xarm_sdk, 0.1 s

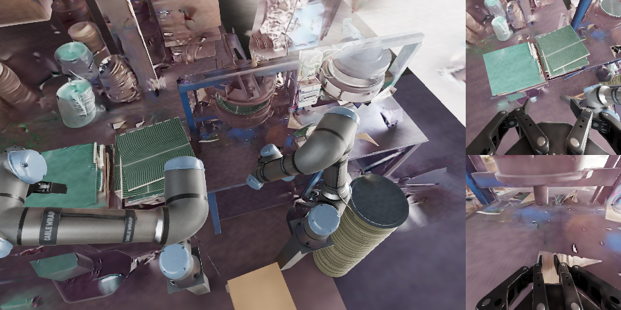R 481 -234 -2, 75 6 -66, 7 -100 -1, 28. L 247 608 515, 30 -10 -95, -30 -95 0, 88. Camera -231 138 1261, 52 -13 -85, -26 -97 0
right.set_servo_cartesian([480.5, -234.1, -1.9, -179.3, -49.0, 3.7])
right.set_gripper_position(276)
left.set_servo_cartesian([247.3, 608.3, 515.0, 179.8, -18.4, -17.3])
left.set_gripper_position(850)

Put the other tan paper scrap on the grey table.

right.set_servo_cartesian([465.8, -231.4, -2.8, -179.9, -48.3, 3.5])
right.set_gripper_position(268)
left.set_servo_cartesian([247.4, 608.2, 515.0, 179.9, -18.4, -17.2])
left.set_gripper_position(849)
